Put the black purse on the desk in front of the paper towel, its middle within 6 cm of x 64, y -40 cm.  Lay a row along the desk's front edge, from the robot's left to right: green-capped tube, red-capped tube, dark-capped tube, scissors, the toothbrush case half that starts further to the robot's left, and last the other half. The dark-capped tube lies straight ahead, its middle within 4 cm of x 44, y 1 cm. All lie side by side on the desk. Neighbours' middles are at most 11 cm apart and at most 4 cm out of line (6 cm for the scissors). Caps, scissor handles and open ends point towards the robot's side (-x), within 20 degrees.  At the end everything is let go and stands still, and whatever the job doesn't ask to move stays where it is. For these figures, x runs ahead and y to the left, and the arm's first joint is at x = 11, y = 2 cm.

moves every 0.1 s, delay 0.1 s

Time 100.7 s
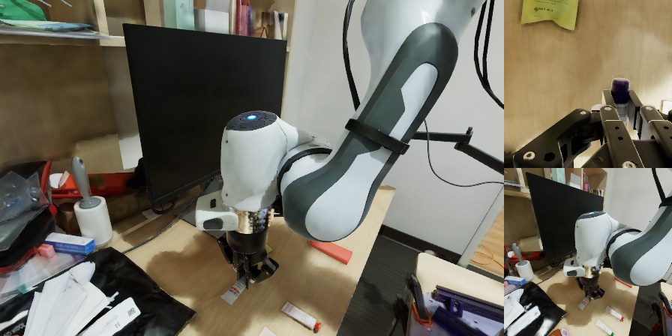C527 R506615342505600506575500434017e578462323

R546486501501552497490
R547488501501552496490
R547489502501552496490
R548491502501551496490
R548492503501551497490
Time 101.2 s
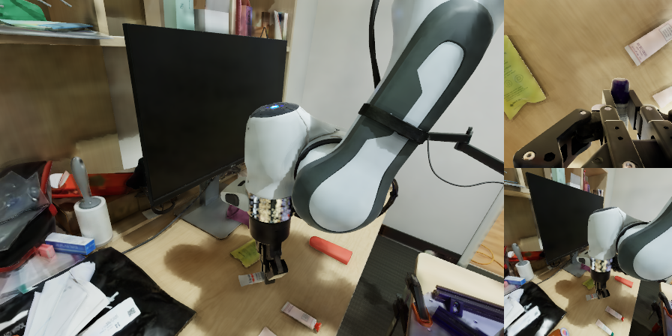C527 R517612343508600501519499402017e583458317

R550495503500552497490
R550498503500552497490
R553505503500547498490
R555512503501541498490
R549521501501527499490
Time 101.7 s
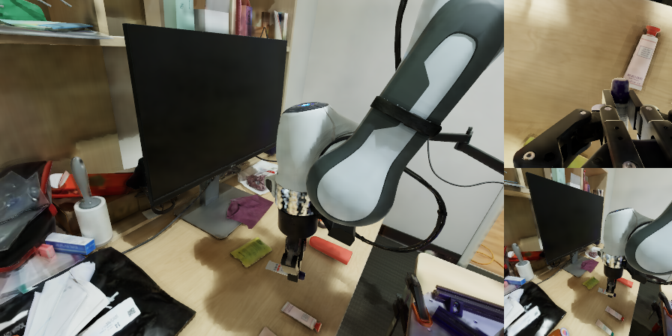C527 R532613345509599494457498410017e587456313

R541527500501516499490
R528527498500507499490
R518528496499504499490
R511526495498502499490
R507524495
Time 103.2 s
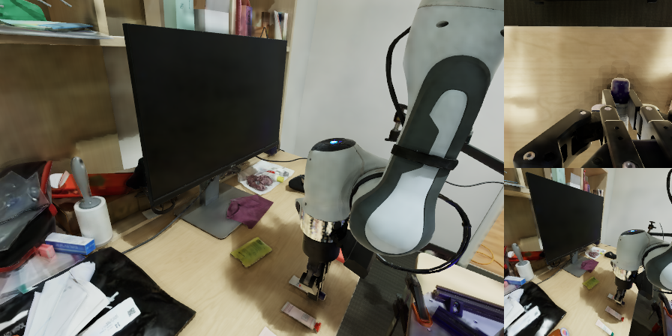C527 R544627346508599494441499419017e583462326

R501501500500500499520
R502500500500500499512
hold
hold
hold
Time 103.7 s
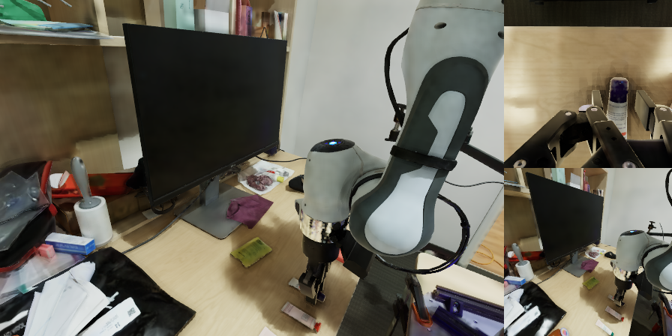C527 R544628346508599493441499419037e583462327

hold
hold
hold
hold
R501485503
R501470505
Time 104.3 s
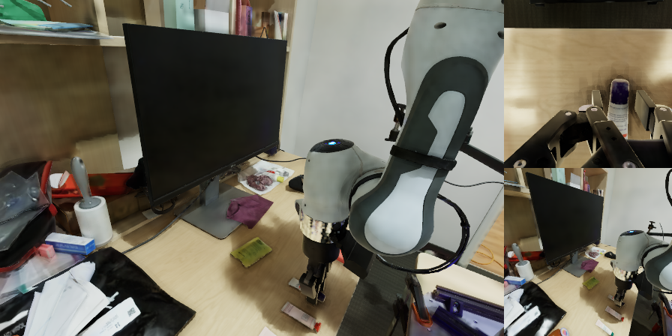C527 R545628346509599493441500419037e583461326

R508455526501509501500
R518445548502517502500
R529449571504527502510
R535457583504533502510
R537470588504536502507
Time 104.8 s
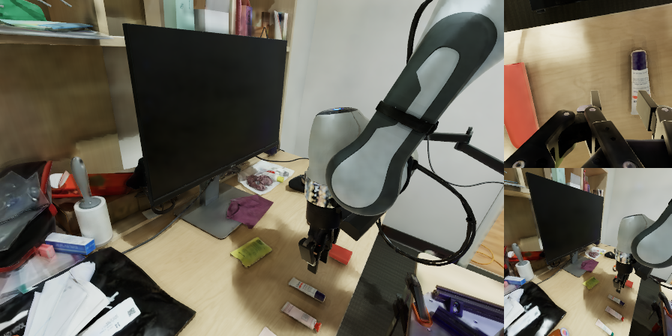C527 R547614359506599492426500433043e590456317

R536480590502539502500
R533490590501541502500
R530496591501541502500
R528504592501542501500
R529509593501544501500
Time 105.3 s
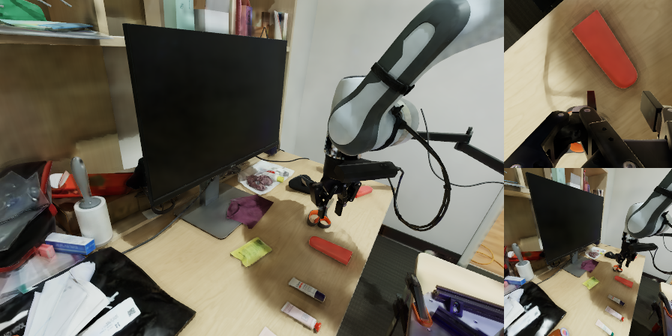C527 R561605393501600496403500477047e596457321

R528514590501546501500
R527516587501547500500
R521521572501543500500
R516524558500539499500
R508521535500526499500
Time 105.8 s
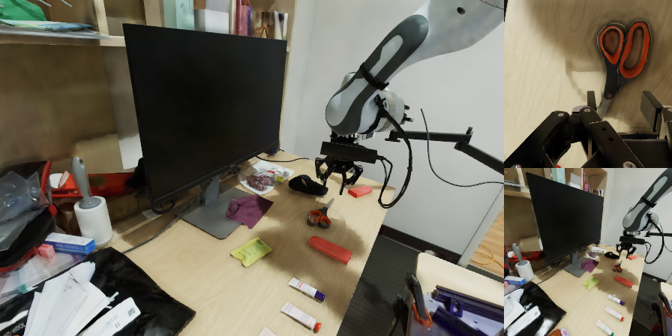C527 R572606423499600500406499534047e597464337

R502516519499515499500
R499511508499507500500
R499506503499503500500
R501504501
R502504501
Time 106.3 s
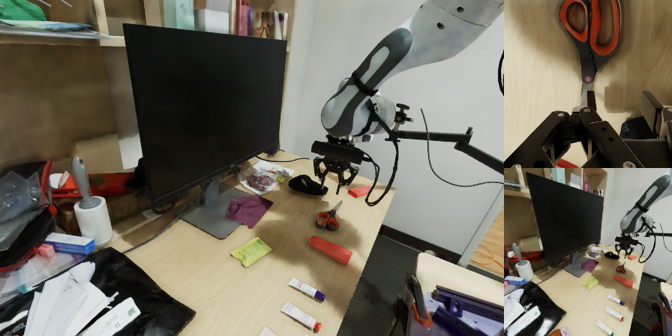C527 R572610430500600500413500550047e596468344

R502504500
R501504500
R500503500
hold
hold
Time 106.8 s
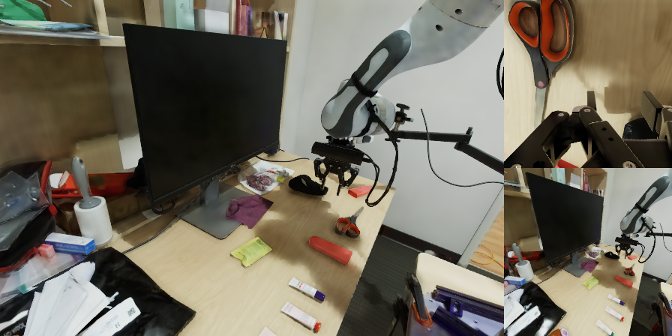C527 R573611430500600499414500551047e596469345

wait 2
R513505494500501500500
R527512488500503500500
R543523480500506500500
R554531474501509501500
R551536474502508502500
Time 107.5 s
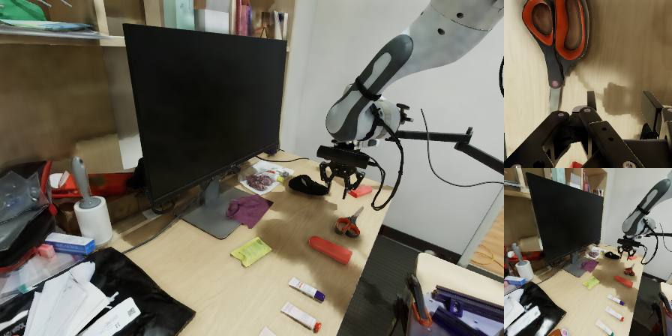C527 R580615428501600498416502554047e597469346

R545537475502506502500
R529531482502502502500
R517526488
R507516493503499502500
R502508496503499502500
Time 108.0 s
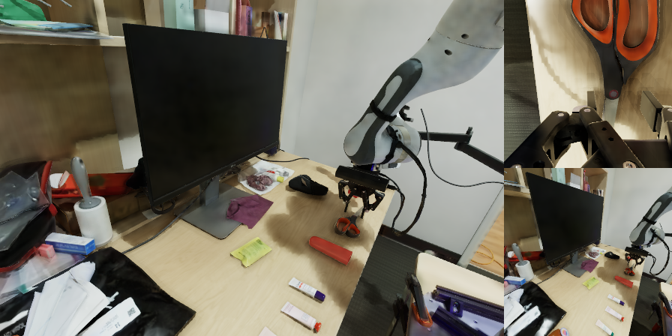C527 R594627421501600498420502560047e601472350

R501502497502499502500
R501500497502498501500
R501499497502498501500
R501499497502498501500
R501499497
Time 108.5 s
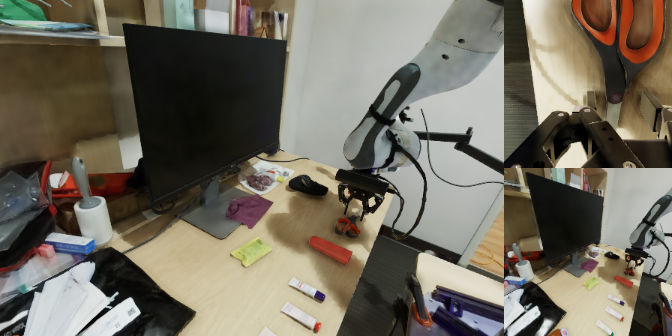C527 R594629421501600498420501560047e601473351

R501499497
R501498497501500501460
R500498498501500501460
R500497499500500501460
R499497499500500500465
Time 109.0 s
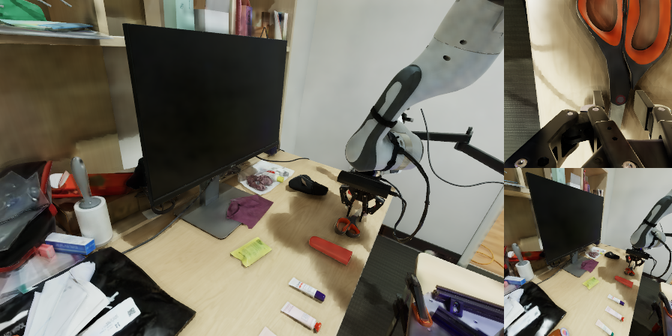C527 R595629421500600500420500559030e601473351

R499498499500500500474
R499499499499500500480
R499499500500500500480
R499499500500500500480
hold
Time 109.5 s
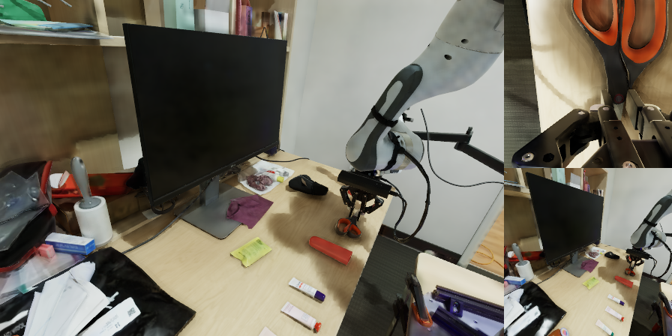C527 R595629420500600500419499559020e601472350

R498484498
R496470496
R484457483499485500490
R473449469499470500490
R461453454499456499490
R457460445499449498490
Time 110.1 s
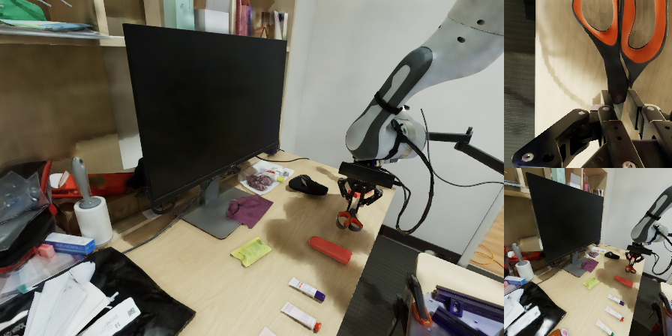C527 R588619417498600500411498545020e601467343

R454470438500446498490
R452478436500445498490
R450486436500445498490
R447491437501445498490
R444499438501445499490
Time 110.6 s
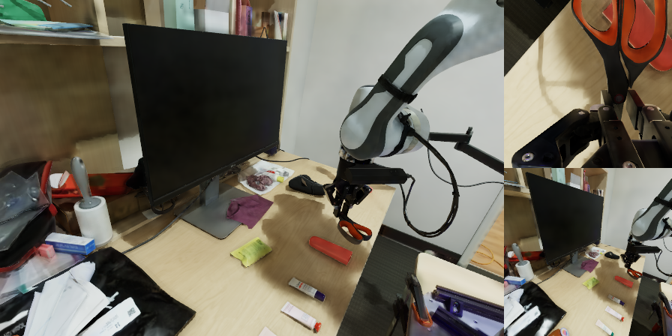C527 R569610395499600498402499478020e598458326

R442505439502445500490
R447516447502454501490
R452524455502463501490
R464530471502476501490
R472535482501487502490
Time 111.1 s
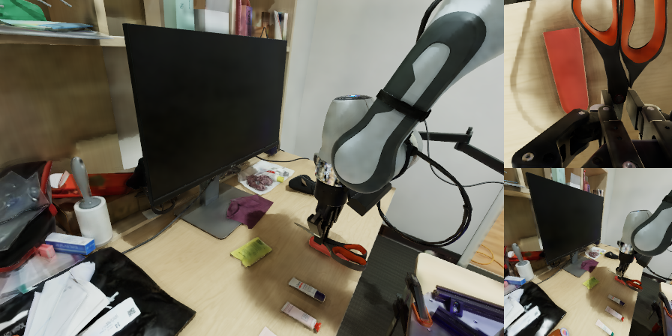C527 R550613372502600499432500427020e593457320

R479537493500496502490
R485538499
R487533503
R487529507
R487521509
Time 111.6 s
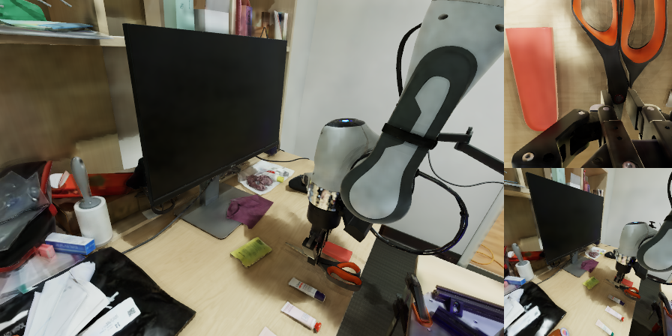C527 R547623367501600499438500421020e589461329

R487514509
R488510509
R489507509
R490506508
R490506508
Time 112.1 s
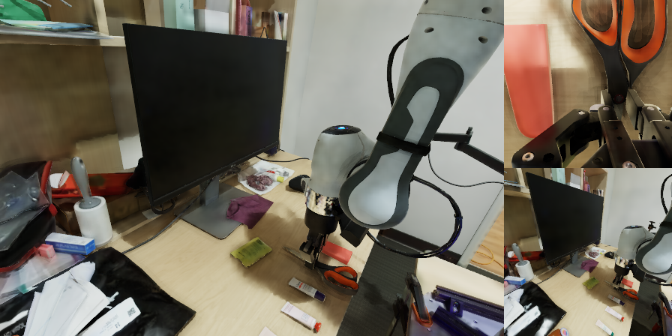C527 R546626367501600498438499421020e586463333

R491506506501501501520
R494506504500500500520
R497504502500500500520
R499502501500500500512
hold
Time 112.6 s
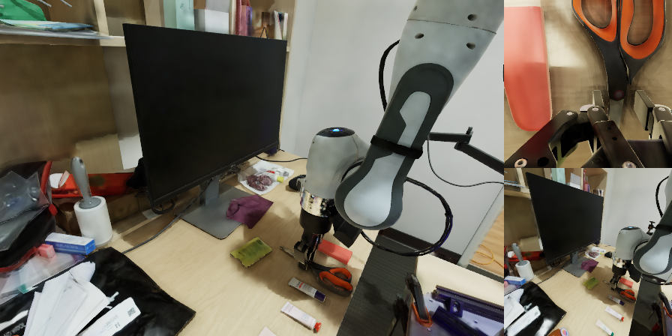C527 R544628369500600499438500422037e585465335

hold
R501498499
R501498499
R501498499
R501498499
R501498499
R501498499
R501498499
R501498499
R501498499
R503484501
R505470503
R520458517501500502500
R537451530503499503500
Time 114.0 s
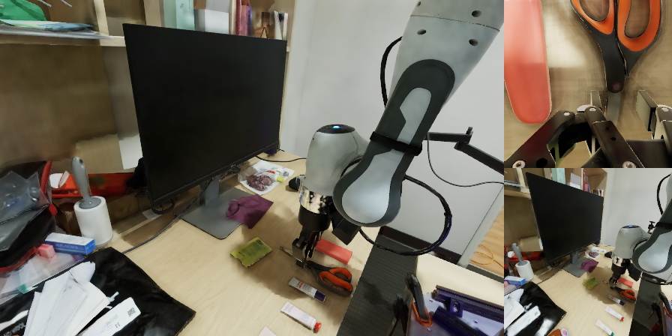C527 R542625370498600500437499422039e587464333

R555456546506506505523
R565465553507514507523
R568476558508525508520
R565483562510533509512
R562490565511539508500
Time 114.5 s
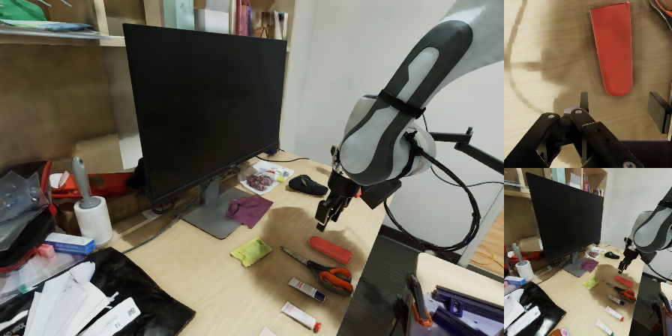C527 R561611390490599509424499436061e597457323

R561495567511543507500
R556500567511546507500
R550505568511547506500
R543509569511547504500
R541512571511548502500
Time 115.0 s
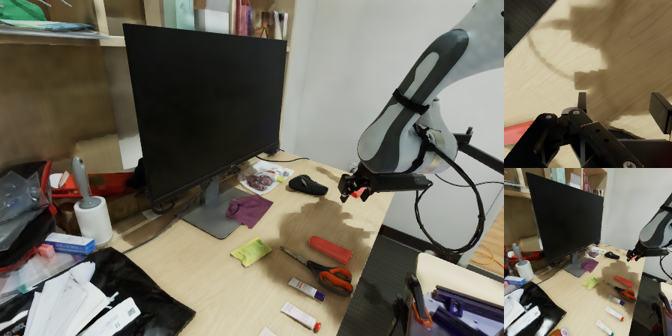C527 R585606413494595531401498486063e598459328

R540514572512550499500
R541515574512551496500
R539516573512550493500
R537517573512550490500
R531516569510547488500e377602511
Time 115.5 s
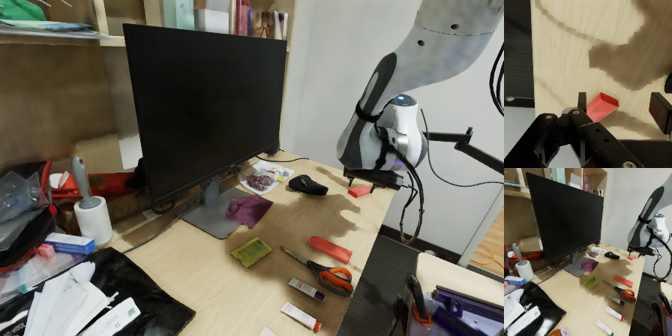C527 R599607434515590540413493549063e578470336

R526515566510545486500
R517516561508537486500
R512518555507529486500
R509517540504518489500
R509515527502510492500
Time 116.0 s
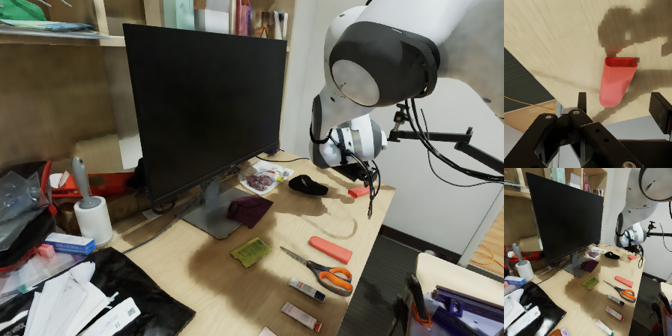C527 R605611451542585532447494585063e547496337

R507511516500504496500
R504508509
R501506506
R500506504
R499506504
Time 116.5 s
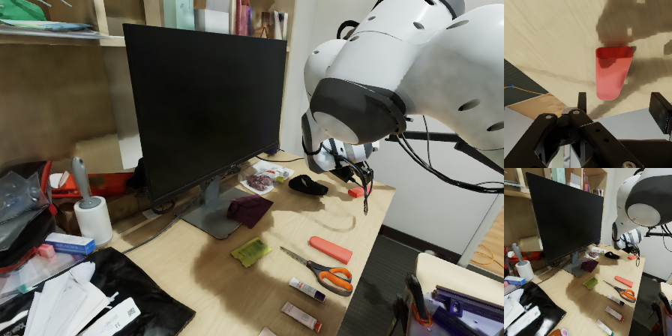C527 R607612455549582531453495588063e543507339

R501506503
R502505502
R502504501
R500502500
hold
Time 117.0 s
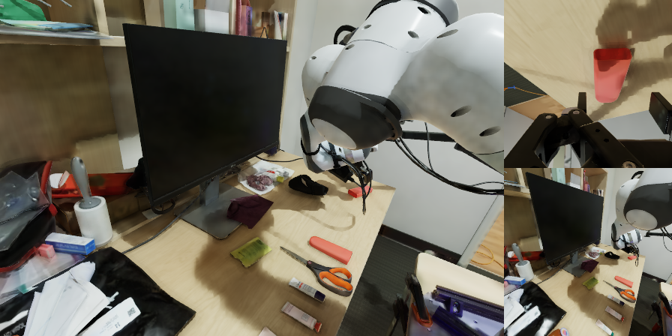C527 R608614456549582530453496588063e542509340

R498501499
R498501499
R498501499
hold
hold
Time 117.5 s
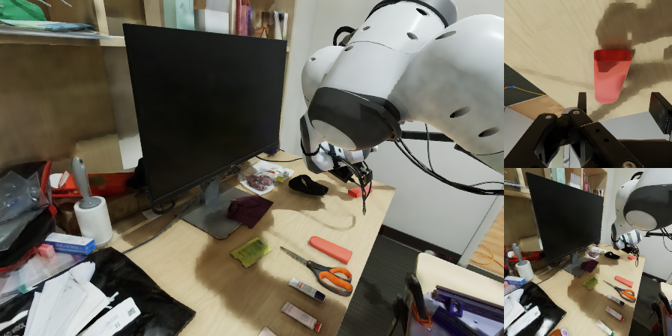C527 R608614456549582530452496588063e543509340

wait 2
R504510502
R509522505
R513530508501499500500
R517532511
R517528512502498498500
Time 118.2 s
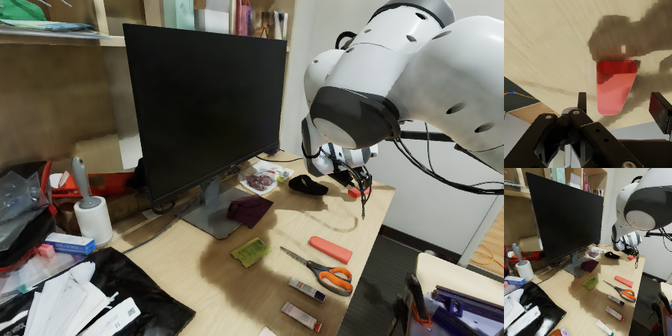C527 R609620457547583529453496588063e544510343

R516523512502499498500
R511515509502499497500
R507509507502499497500
R504504505502498497500
R502503504502498497500
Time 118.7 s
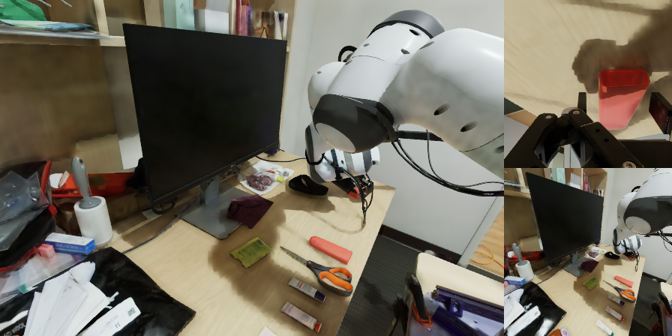C527 R613626459547583529453496588063e547514348

R503503503501499497500
R504503502501499497500
R504503501
R504502501
R502501501501500499460
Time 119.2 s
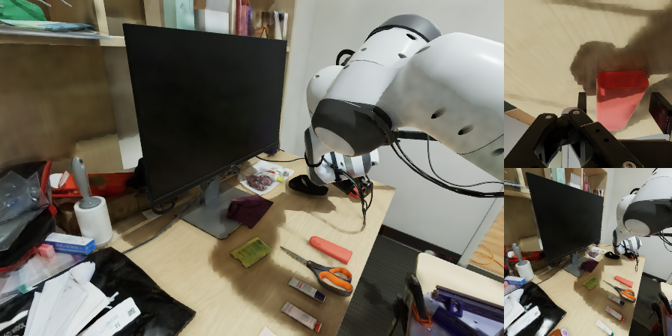C527 R613627460548583530452496587063e547515349

R500500500501500500460
R499499500500500500460
R498498499500500500460
R498499499500500500460
R499499498500500500460
